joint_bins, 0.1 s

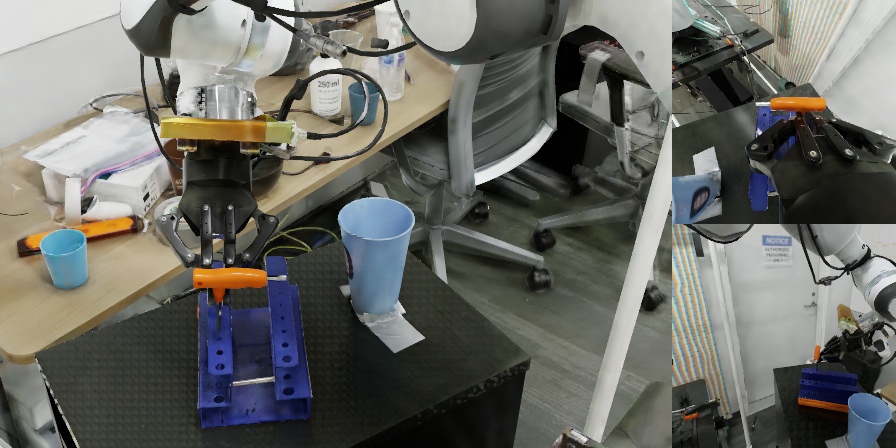R joints -1 49 -8 -77 32 84 20, 564 71 139, -55 53 -64, 64 76 9, 11. Camera 1 507 727, 55 -60 -58, -74 -67 0

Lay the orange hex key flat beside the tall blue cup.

128 128 128 128 128 128 128 0
